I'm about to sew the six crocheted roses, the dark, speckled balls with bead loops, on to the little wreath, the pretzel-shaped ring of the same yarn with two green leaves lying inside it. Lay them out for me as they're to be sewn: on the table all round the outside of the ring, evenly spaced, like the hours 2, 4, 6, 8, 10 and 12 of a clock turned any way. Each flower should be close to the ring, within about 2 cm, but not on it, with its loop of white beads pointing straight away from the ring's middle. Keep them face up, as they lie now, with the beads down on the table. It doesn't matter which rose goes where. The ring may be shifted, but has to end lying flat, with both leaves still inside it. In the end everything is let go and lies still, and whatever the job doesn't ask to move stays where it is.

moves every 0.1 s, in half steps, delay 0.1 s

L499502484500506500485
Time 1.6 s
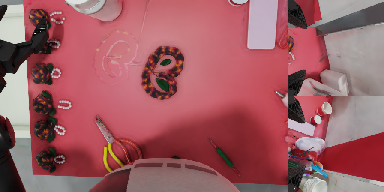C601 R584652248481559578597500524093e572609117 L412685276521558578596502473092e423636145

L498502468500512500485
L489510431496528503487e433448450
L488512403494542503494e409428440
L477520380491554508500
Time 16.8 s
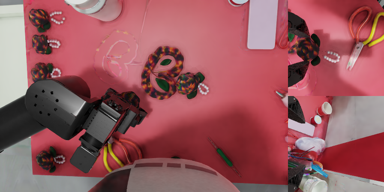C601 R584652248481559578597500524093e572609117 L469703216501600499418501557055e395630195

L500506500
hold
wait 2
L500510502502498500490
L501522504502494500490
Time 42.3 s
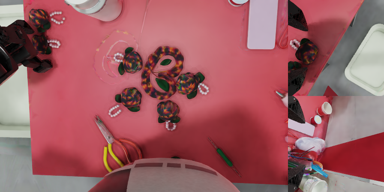C601 R584652248481559578597500524093e572609117 L407713252500600500450500587083e373593206

L502502498
L502502498
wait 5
L500500500500500500460
L500500500500500500460
L500498500500500500460
L500498500500500500466
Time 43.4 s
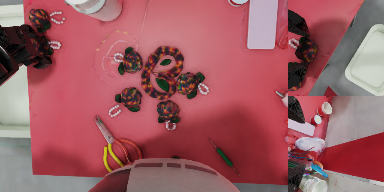C601 R584652248481559578597500524093e572609117 L407713251500600500450500587059e373593206

L500484502500500500467
L500470502500500500467
L505446503502494500467
L509428502502488500490
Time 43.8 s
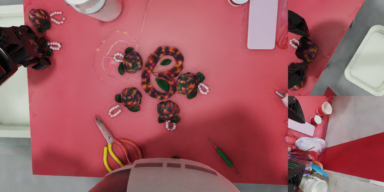C601 R584652248481559578597500524093e572609117 L408708250500600498449501586059e372592206

L541436502504476499490
L569452499504464499490
L600474489502452498490
L606488490502442498490
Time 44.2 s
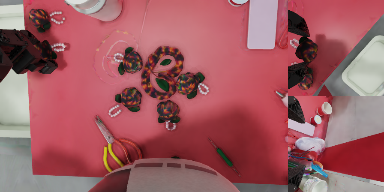C601 R584652248481559578597500524093e572609117 L419699248500600500431500572059e373593207

L611496485500430498490
L613498485498422500490
L608500488496422501490
L601504487496432499490
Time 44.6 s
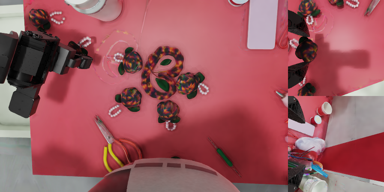C601 R584652248481559578597500524093e572609117 L440698247500600501404500529058e378602209

L600502499498434498490
L603500505498434498490
L605498517500436498490e560578505
L606498523499438496490e573582507
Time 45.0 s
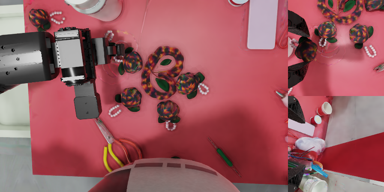C601 R584652248481559578597500524093e572609117 L459698249499600501402499481058e387614211

L610500532499440496490
L609504538499442496490
L600514534499454496490
L582524525500466498490
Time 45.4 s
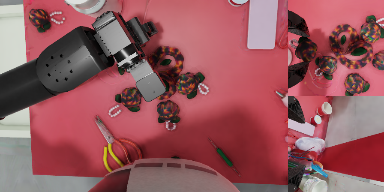C601 R584652248481559578597500524093e572609117 L480699257501600501418501443058e403627214

L547528513498480500490
L523526502498490500490e523502516
L503516504e503494514
L498504502
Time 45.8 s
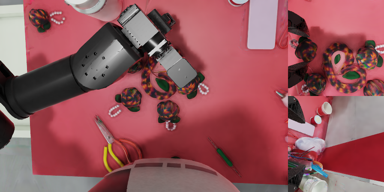C601 R584652248481559578597500524093e572609117 L487704258501600500424501435058e412631216

hold
hold
L500510502500506500490
L502520502500514500490
L498534500498514500490
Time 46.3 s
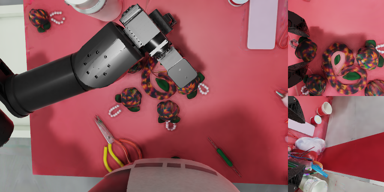C601 R584652248481559578597500524093e572609117 L487706259501600501421501439057e412631217

L498542500500508500490
L496534501
L500524498e503498507
L502512498e501496508
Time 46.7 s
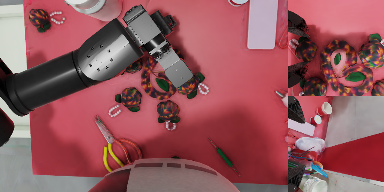C601 R584652248481559578597500524093e572609117 L487713259501600500419501442057e412631217

hold
hold
hold
hold
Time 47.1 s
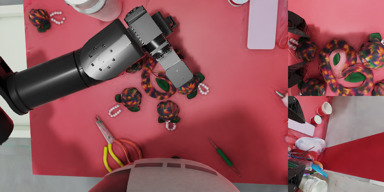C601 R584652248481559578597500524093e572609117 L487713259501600500418501442057e413630218

L500498500500500500515
L500498500500500500515
L500484500500500500513
L500468500500500500506
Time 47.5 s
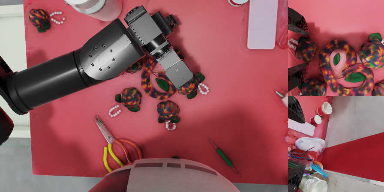C601 R584652248481559578597500524093e572609117 L487712258501600500418501442070e412630218

L494440499500500498500
L485420497498498498500
L455418476497492494500
L428426455495488493500
